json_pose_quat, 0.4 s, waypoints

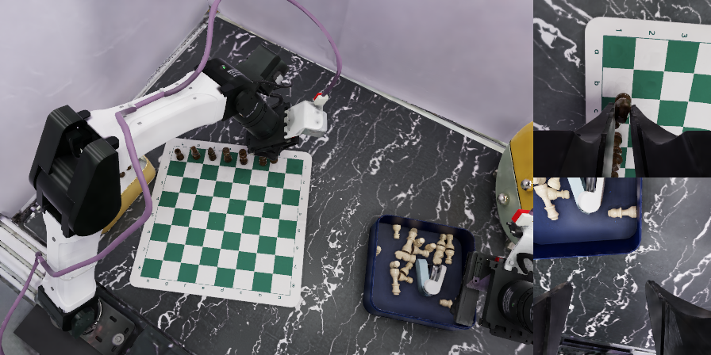R 355 -253 157, 31 10 -95, 31 -95 0, 69. L 455 177 74, 24 -48 -84, -87 -50 4, 15. Camera 143 -8 768, 33 22 -92, 54 -84 -1
{"right": {"position": [0.355, -0.253, 0.157], "rotation": [0.026, -0.974, -0.153, -0.163], "gripper": 0.069}, "left": {"position": [0.455, 0.177, 0.074], "rotation": [0.156, 0.833, -0.477, 0.234], "gripper": 0.015}}

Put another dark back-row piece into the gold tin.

{"right": {"rotation": [0.026, -0.974, -0.153, -0.162], "gripper": 0.070}, "left": {"position": [0.420, 0.279, 0.135], "rotation": [0.112, 0.882, -0.366, 0.273], "gripper": 0.000}}
